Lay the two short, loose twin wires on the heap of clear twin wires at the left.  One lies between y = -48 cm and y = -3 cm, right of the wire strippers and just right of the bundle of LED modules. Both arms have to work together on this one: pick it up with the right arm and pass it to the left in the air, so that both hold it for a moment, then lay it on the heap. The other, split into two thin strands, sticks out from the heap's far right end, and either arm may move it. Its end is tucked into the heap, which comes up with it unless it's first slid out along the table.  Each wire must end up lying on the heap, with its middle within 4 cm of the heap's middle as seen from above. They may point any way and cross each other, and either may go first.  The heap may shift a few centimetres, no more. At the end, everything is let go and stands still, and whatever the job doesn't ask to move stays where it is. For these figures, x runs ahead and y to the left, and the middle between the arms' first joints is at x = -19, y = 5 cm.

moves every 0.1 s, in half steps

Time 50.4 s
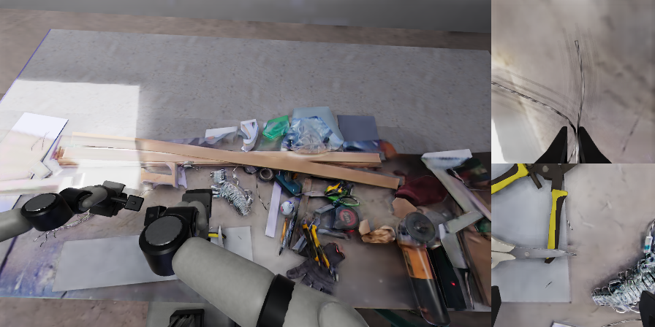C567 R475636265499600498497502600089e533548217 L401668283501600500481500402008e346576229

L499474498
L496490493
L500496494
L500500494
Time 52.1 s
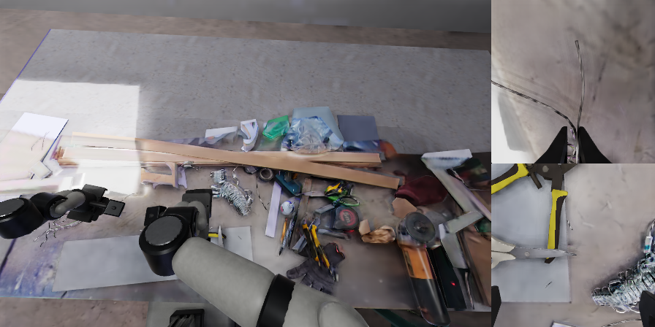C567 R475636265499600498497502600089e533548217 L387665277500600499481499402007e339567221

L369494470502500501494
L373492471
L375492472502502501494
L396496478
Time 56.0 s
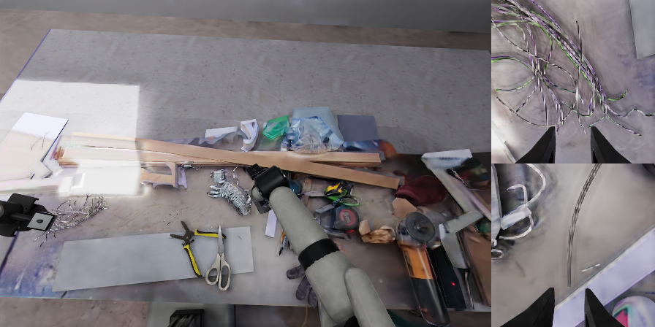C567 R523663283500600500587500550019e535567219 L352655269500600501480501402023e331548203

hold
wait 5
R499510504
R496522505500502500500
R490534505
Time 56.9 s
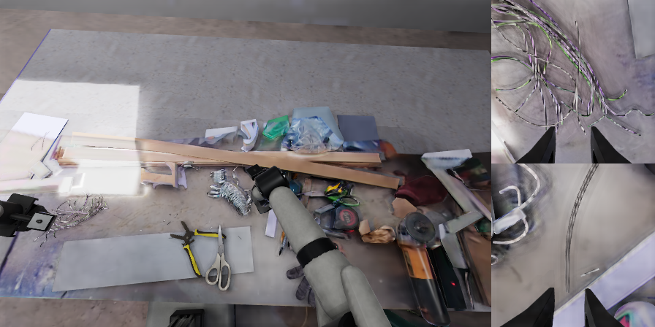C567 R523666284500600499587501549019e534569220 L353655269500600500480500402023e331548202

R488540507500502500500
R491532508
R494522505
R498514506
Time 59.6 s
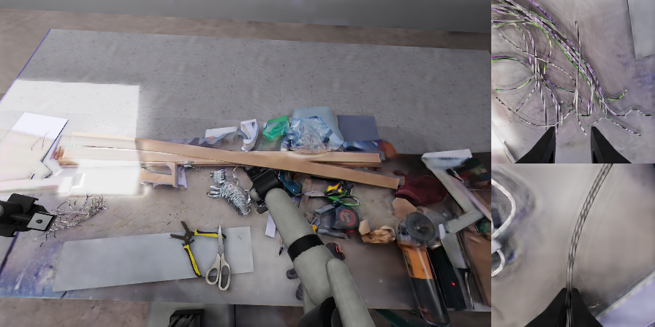C567 R523673285501600500588499548003e532574222 L353655269500600500480500402023e331548202

R490506499
R490500497499498502504
R490494497
R490478497
R492462493
R490428491
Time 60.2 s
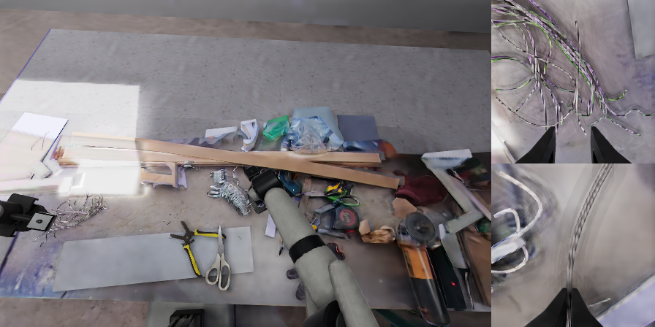C567 R521669284499600499588501548003e533571221 L353655269500600500480500402023e331548202

R488402490
R466412494510490515500 L512494501498498493500
R450434494520480533500 L524490503496496484500
R434456483523476542500 L549476510493492469500
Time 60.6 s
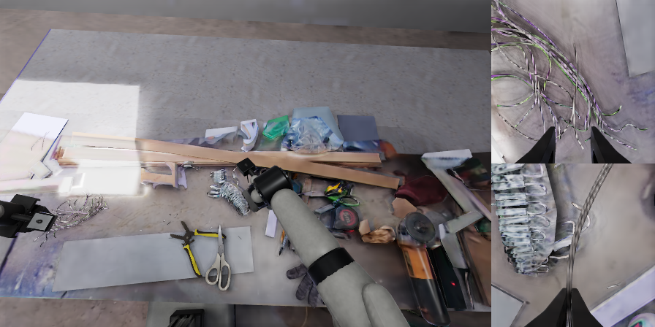C567 R512653286484598511582507557003e537559215 L358654268510600497481499402023e330548203

R422472475520474545500 L565464519492488456500
R410480474519472547500 L576462518490484449500
R411480478522472546500 L581462515487484444500
R411478478522472546500 L584466512485484444500
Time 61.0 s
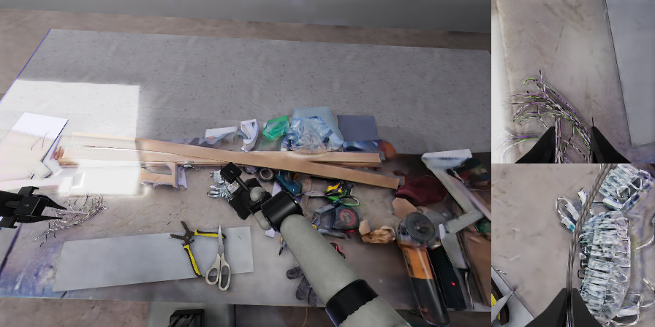C567 R493647284449583521563520575003e539552208 L374644272546588493491497400023e330549204

R411480478522470546500 L585464515485484444500
R408480479522470546500 L588464513485484444500
R406480479522470546500 L587464515487484444500
R408480481521470548500 L588464513487484444500
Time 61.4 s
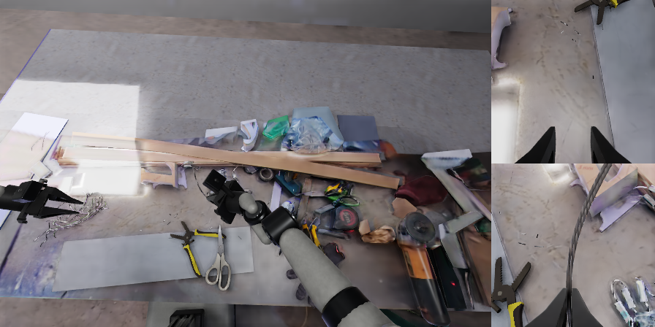C567 R474641282420557520538521590003e539557208 L393635274578562493499489401023e330555207

R405482483523470549500 L588462513486484442500
R404482485524472547500 L587462515486486442500
R403476488523470549500 L585464517486484442500
R405474489523470549500 L585466515487484444500
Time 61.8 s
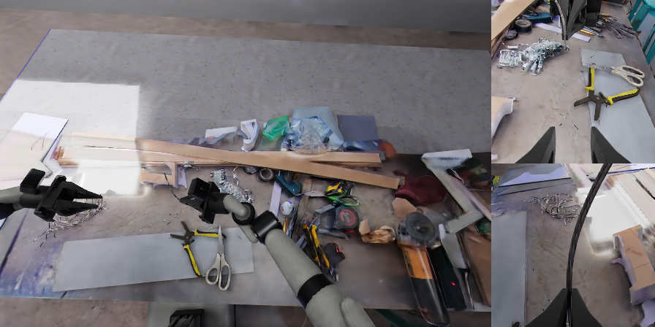C567 R456636279403524509512512598003e537574210 L411626277597523498503479402023e331565210

R405476489525472549500 L583468514487484446500
R407480489518478537500 L582476513492488462500
R413486491512484524500 L580486511495494480500
R437490494507492512500 L581492507498498491500
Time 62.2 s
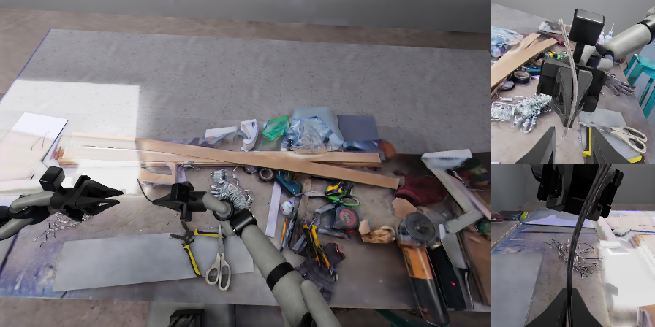C567 R438633277400501497497501600003e530591213 L426622279600500504504473404023e334575213

R456494500503498505500 L584498506
R480498498 L566504501
R490498499 L548504499
R496500499 L522504502
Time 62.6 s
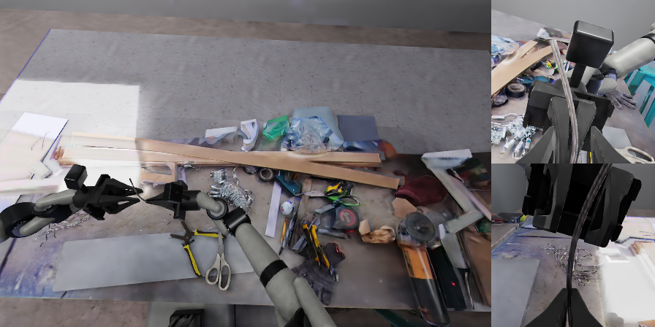C567 R436633278400500497497500600003e528594214 L438621280600499504503472404023e338580216

R497500497 L508506500
R497500497 L502506501
R497500497 L500506500
L502506501
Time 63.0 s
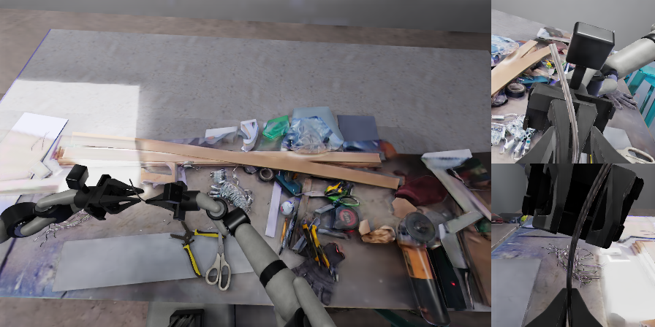C567 R435633278400500497497501600003e528594214 L438621280600499504503472404023e338581217

L502506501
L500504500
hold
hold
L501502498500500500495
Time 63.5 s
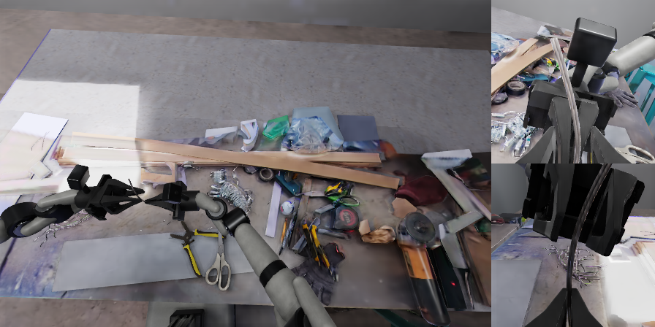C567 R435633278400500497497501600003e528594214 L438622280600500504504472404023e338581217

L500500494500500500495
L500500494500500500487
L501498496500500500488
L498500501500500500491
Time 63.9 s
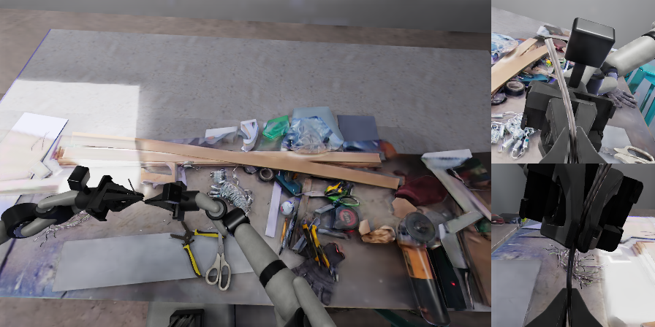C567 R435633278400500497497501600003e528594214 L439621279600500504504472404004e338581217

hold
hold
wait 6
R500500500500500500528
R501500502500500500528
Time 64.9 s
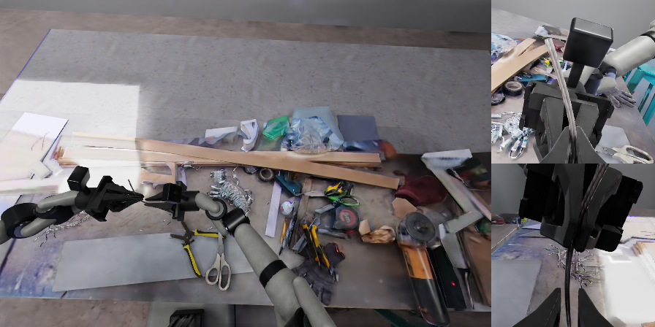C567 R435633277400500497497501600019e528594214 L439621279600500503503472404004e338580217

R502500501500500500519
hold
R516500501 L484500499
R531500501 L467500499
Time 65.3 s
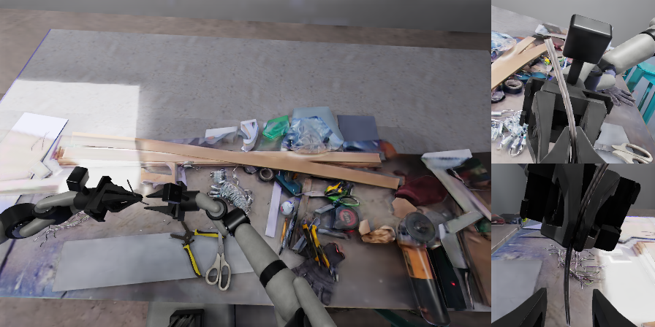C567 R436633277400500496496501600029e529593213 L437622278600501503503472404004e337579216

R556500502 L432514499500498515497
R578502504 L408520502500498527497
R568508503 L394536500501498546497
R544506500 L397546495500500558497
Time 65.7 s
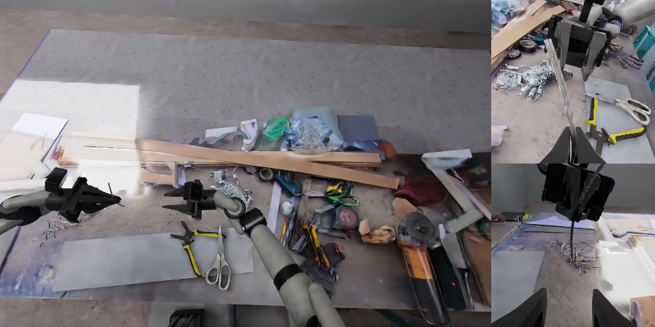C567 R448633278400500496496501600029e532589212 L419628278597523504510472404004e333568211

R520502497 L400550494498500562497
R507500498 L399550495498498562497
R504502499 L399550497498498562497
R504500499 L399548497499500560497
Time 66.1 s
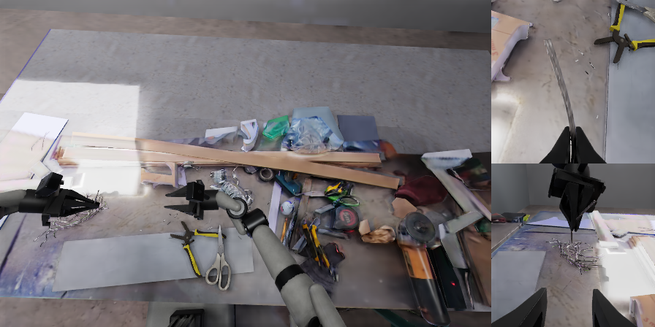C567 R449633278400500496496501600029e532589212 L398640276577563503522477405003e331556208

R504500499 L401548498499500560497
R504500499 L401548498499500560497
L403548497499500560497
L403548497501500561497
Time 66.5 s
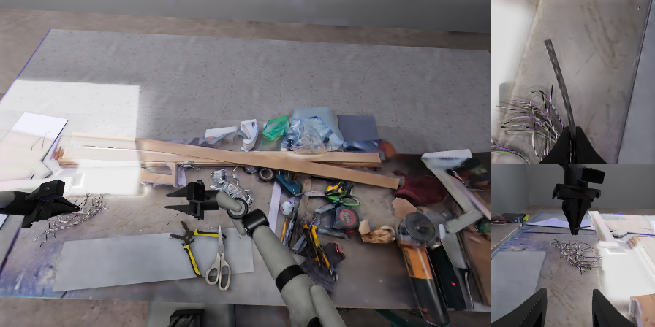C567 R449633278400500496496501600029e532589212 L375651275542591502532487406003e331552208

L409546498499502560497
L415544500498502558497
L436540504501502546497
L453540503501502538497
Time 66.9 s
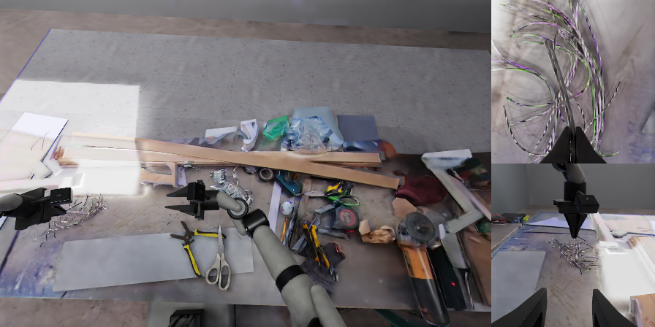C567 R449633278400500496496501600029e532589212 L359660274506600500534498406003e333554211

L475546501501502519497
L487554502
L494546500
L500532500
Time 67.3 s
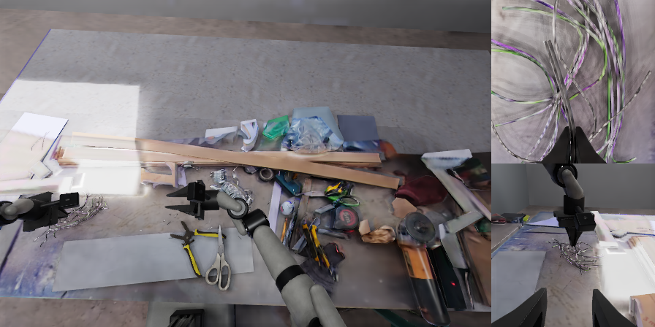C567 R449633278400500496496501600029e532589212 L355669272499600499535499406003e334559214

L510512509
L507502510
L502500509
L502500509
L502500507
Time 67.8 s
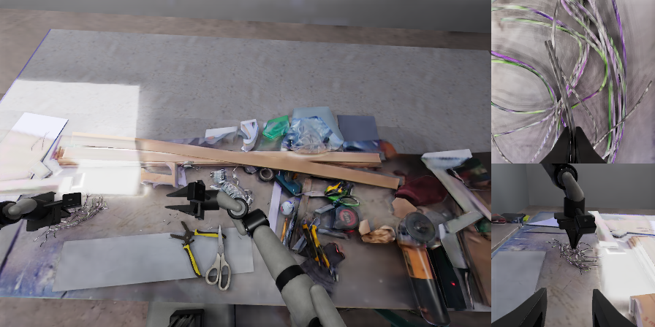C567 R449633278400500496496501600029e532589212 L355669273500600499534499406003e334560215

L502500507
L503502505
hold
hold
